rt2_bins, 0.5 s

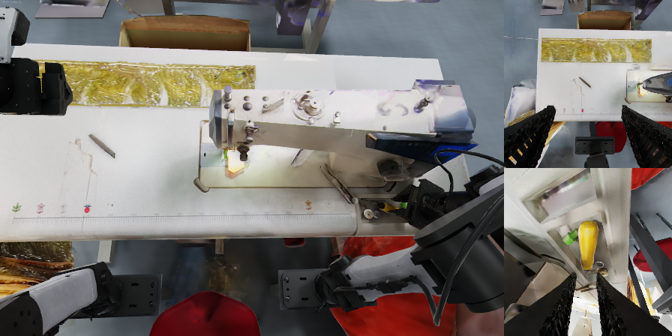R 172 -407 32, 25 28 -93, -92 37 -13, 31. L 279 273 302, 46 -1 -89, 0 -100 1, 94. Camera -2 -2 723, 36 -9 -93, -4 -100 9

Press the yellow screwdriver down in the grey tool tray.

0 128 128 128 128 127 127 167 128 128 128 128 128 128 0
